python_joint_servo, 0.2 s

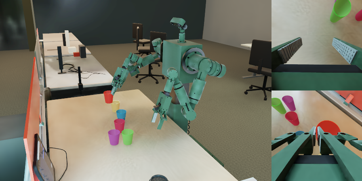R joints 155 -84 25 98 37 -85 -148, 539 -83 218, 54 35 -76, 66 -73 14, 4. L joints -110 -87 109 -138 -6 139 -22, 398 428 163, 29 -1 -96, -3 -100 0, 85. Camera 983 1680 902, -32 -88 -34, -94 34 0
right.servo_j([2.708, -1.472, 0.428, 1.703, 0.649, -1.482, -2.582])
right.gripper.move(0.004)
left.servo_j([-1.914, -1.519, 1.910, -2.407, -0.112, 2.425, -0.391])
left.gripper.move(0.085)

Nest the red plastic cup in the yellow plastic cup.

right.servo_j([2.587, -1.402, 0.394, 1.909, 0.493, -1.626, -2.396])
right.gripper.move(0.000)
